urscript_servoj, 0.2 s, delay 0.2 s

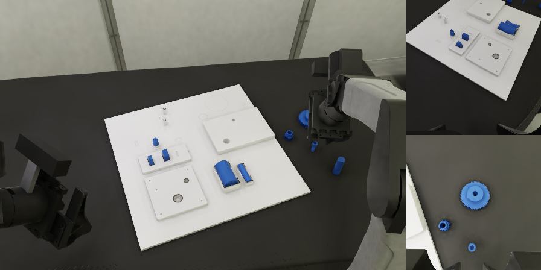R joints -15 99 68 -26 0 0, 384 -350 65, 52 -13 -84, -25 -97 0, 31. L joints -1 62 43 -36 33 34, 247 175 114, 48 -55 -68, -73 -68 4, 73. Camera -121 -5 711, 66 -10 -75, -16 -99 -1
servoj([-0.2539, 1.7324, 1.1829, -0.4521, -0.0049, 0.0024]) # right
rq_move(147) # right
servoj([-0.0148, 1.0735, 0.7500, -0.6309, 0.5766, 0.5979]) # left
rq_move(3) # left

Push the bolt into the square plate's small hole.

rq_move(148) # right
servoj([-0.0074, 1.0323, 0.7482, -0.6344, 0.6049, 0.6131]) # left
